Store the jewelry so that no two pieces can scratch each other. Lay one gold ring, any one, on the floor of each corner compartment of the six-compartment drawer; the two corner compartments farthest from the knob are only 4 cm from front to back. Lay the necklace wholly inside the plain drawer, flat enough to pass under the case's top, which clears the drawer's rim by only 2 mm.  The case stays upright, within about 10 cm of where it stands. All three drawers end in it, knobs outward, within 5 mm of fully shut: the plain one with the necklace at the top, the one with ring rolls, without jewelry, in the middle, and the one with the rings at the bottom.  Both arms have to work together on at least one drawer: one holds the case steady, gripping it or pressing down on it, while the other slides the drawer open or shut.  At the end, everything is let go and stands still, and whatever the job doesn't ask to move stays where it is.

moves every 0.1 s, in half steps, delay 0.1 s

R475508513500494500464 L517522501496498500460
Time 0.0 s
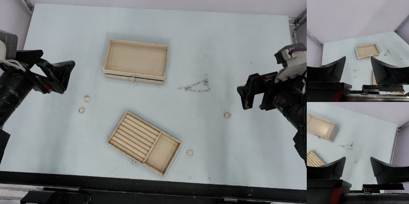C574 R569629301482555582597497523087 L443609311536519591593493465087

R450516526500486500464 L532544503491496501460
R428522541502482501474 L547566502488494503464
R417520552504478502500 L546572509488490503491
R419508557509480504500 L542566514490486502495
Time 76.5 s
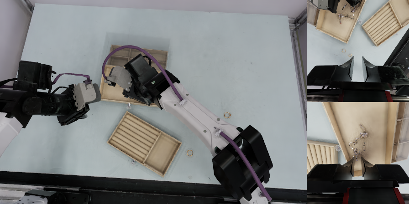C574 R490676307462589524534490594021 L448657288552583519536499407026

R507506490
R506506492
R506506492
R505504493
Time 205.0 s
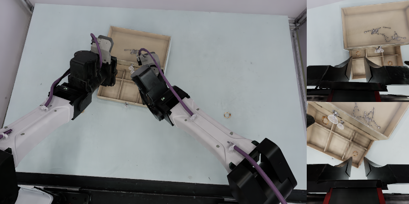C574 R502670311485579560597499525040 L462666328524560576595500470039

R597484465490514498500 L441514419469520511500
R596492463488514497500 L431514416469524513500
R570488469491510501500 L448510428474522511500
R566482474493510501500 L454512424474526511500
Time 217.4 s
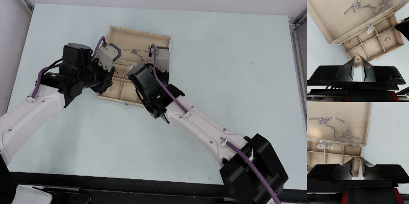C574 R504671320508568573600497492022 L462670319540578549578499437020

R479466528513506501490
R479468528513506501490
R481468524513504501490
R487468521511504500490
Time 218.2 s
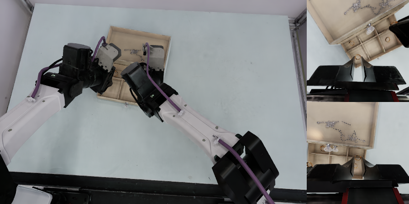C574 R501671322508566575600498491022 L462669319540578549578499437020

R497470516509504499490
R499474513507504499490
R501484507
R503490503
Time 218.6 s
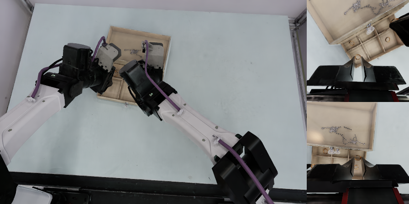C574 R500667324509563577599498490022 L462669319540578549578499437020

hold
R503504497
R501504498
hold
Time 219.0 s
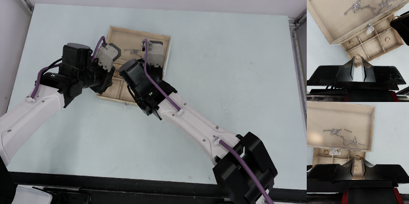C574 R500667324510563577599498489022 L462669319540578549578499437020

hold
R499514502 L501512498
R499524506 L501524498
R499534508499498502490 L500534496
R497540512 L498546495
R499540513 L498558490
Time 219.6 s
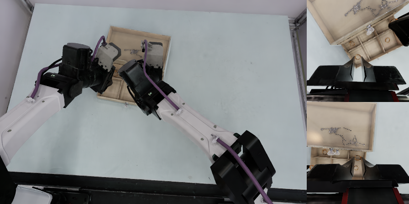C574 R500669325510563577599497489022 L462669320540577550578500437020

R501540513499496502490 L496562490
R501534507 L497556492
R501532507 L497556492
R500532504 L499560491
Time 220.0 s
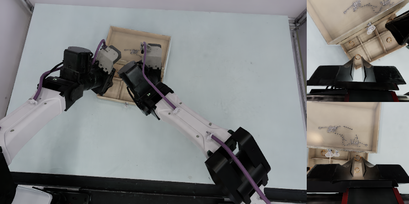C574 R499672325510563577599497489022 L462672320541575551578501437020

R503532503 L498562488493498501500
R503536503 L497564488493498501500
R506536502 L497564488493498501500
R505534504 L496560490493500501500
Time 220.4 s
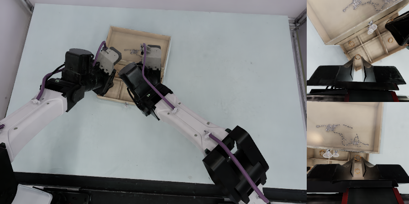C574 R499675326510563577599497490022 L462674320541575552578501438020

R505528504 L496556490492500503500
R505524504 L497550488492500503500
R506520502 L497546486492500503500
R506518502 L495546485492500503500
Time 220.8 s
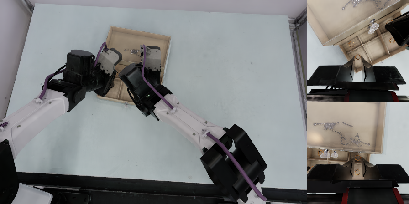C574 R499676326510563577599497490022 L462676320541575552578501438019

R506518502 L495546485492500503500
R506518501 L495542485492500503500
R506516501 L498526490
R506510502 L501506498
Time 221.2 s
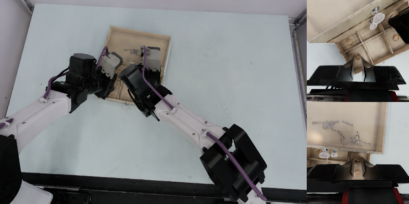C574 R499678326509563577600497491022 L461682318539578549578499438019

R503504503 L501496503
L501496503
hold
hold
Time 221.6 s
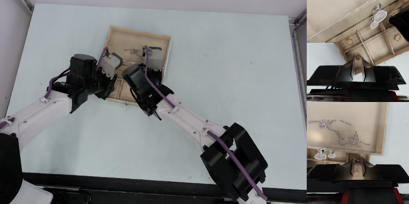C574 R499678326508564577600498491022 L462682319539577550578500438019

hold
hold
R500500500500500500514 L501498498500500500514
R500500500500500500509 L501498498500500500511
R500500500500500500507 L501498498500500500509
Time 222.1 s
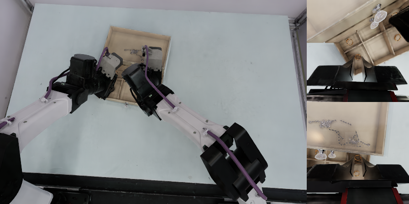C574 R499678326508564577600498491033 L462682319539577550578500438031

hold
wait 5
R499484497 L500482500
R498470495 L500466500
R495450481 L500442500
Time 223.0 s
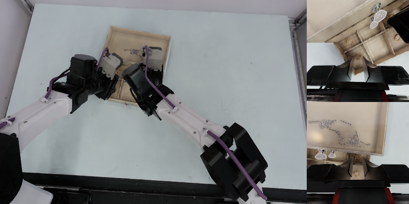C574 R500678326508564577600498491031 L462682318539578549578500438031

R493432466 L501416503
R488406458504494502500 L508414491509490493519
R487380453507490503500 L514426471518482488519
R483362463511476505500 L517458440521470485515
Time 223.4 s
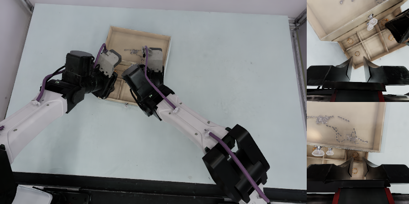C574 R500675323508565575600496493031 L462671316539576552580500440048

R487360475511462505500 L517488425525462482500
R489368485512452503500 L518494432530456480500
R489376491512444503500 L519488445537452479500
R490390509513442505500 L525482467544450479500
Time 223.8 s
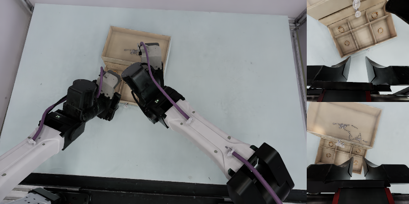C574 R498659319493563577599497512031 L465675298535570562587500451050

R496398524513442505500 L528484481548448479500
R499422549514440508519 L532498507545452480500
R497444564514438508519 L531510524541454480500
R492452575517436511514 L530514541537458483500
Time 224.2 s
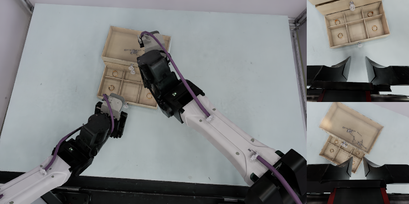C574 R501653324474563573594498535049 L472678290528557577593503464050

R484456584518436514500 L531520544535462484500
R476464588518434514500 L519500538528472486500
R474470582516434513500 L510484533523480486500
R473474563515444511500 L497484523512486492500
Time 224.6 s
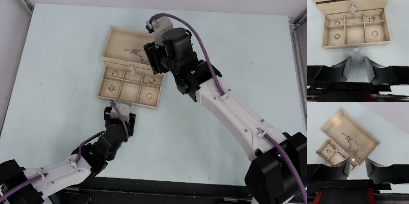C574 R503654338454559566582501557049 L476682293521547586597502475050

R475476544513454510500 L495488517509488495500
R473484517509466508500 L495496513505492498500
R472492504508476508500 L495498511505492498500
R478498500508484508500 L496500509503494499500
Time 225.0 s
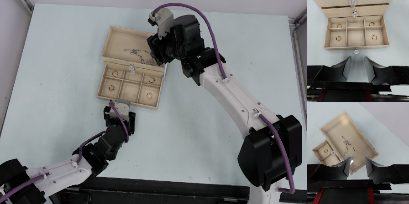C574 R502656343443557559572502569049 L476681295519544588598501478050

R483500504508488508500 L497500507
R486516503505492504500 L498498506
R488524502500494500500 L500498504
R491532501496494498500 L500498504
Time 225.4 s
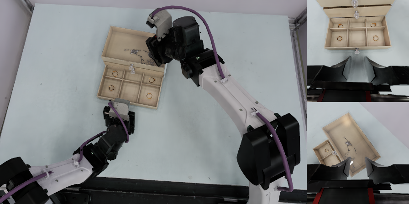C574 R501656344440553560570500571049 L475681295518544588598501480050

R493538497493496497500 L500498504
R494544493490496493500 L501498503
R497550492488496493500 L501498503
R498556490485498489500 L501498503
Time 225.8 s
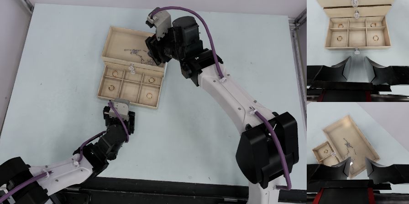C574 R500656345439552560570499572049 L475681295518544588598501480050

R498562488483498489500 L501498503
R500568485481498488500 L503498503
R503568482481498488500 L504498502
R505566478481498488500
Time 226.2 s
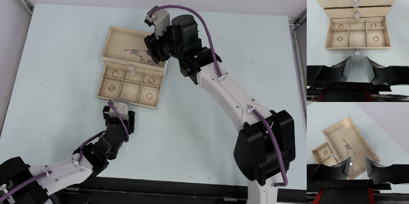C574 R499656346438551560569499572049 L475681296517543588598501480050

R505566478481500488500
R505568478481500488500
R505568478481500488500
R507568479481500488500
R507568479481500488500
R507568479481500488500
R507568479481500488500
R505566478481500488500
R505568478481500488500 L500502511
R507568479481500488500 L501502522
R507566479481500488500 L504502532
R507568479481500488500 L506500537
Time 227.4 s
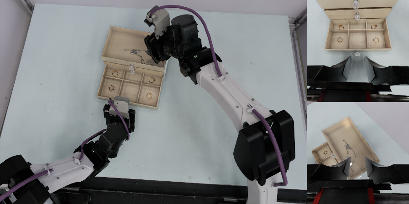C574 R499656346438551560569499572049 L475681298516543589598500482050

R505568478481500488500 L510500539
R507568479481500488500 L511500541
R507568479481500488500 L512500544501506503500
R507568479481500488500 L513498547501506503500
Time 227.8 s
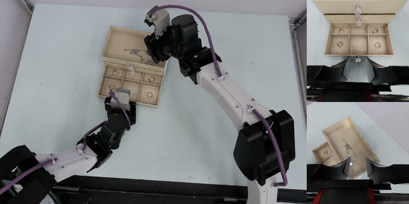C574 R499656346438551560569499572049 L477681305516543589599499483050

R507568479481500488500 L512496553501506503500
R507568479481500488500 L514494558
R507568479481500488500 L515496563
R505568478481500488500 L516498565501506503500
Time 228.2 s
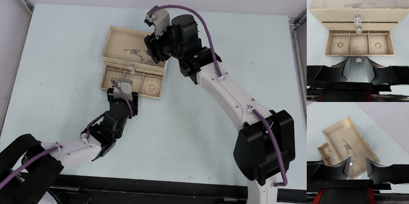C574 R499656346438551560569499572049 L478681313515543589599500483050

R507568479481500488500 L516498565501506503500
R505568478481500488500 L516496565499506502500
R507568479479500487500 L512496544499506502500
R507568479479500487500 L511498540499506502500
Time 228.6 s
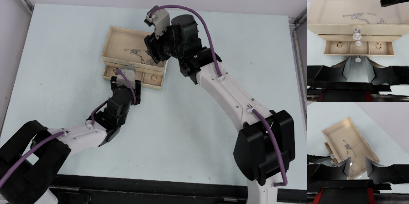C574 R499656346438551560569499572049 L480681324515543589599499484050

R507568479481500488500 L510500533498506504500
R508568477481500488500 L509502534498506504500
R508566477481500488500 L506500527501506503500
R509566478481500488500 L503498523501506503500
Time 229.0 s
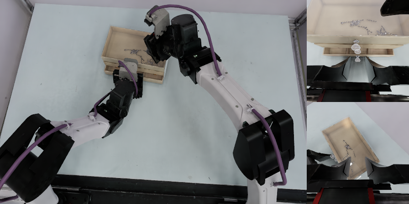C574 R499656347438551560569499572049 L482681328516543589599499483050

R509566478481500488500 L505498519501506503500
R511566479481500488500 L505496524
R511566479481500488500 L507494525
R509566478481500488500 L505496524
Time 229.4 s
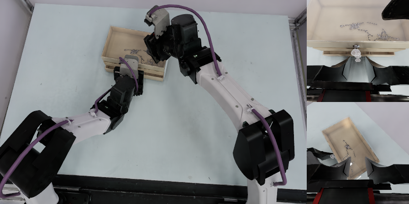C574 R499656347438551560569499572049 L482681331516544589598500483050

R509566478481500488500 L505496524
R509566478481500488500 L505496519
R509566478481500488500 L503496512
R509566478481500488500 L502496510
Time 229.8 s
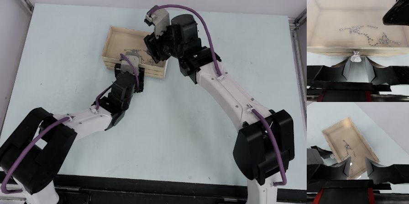C574 R499656347438551560569499572049 L482681333516544588598500482050

R509566478481500488500 L502494510
R509566478481500488500 L502494510
R509566478481500488500 L502494510
R509566478481500488500 L501492509
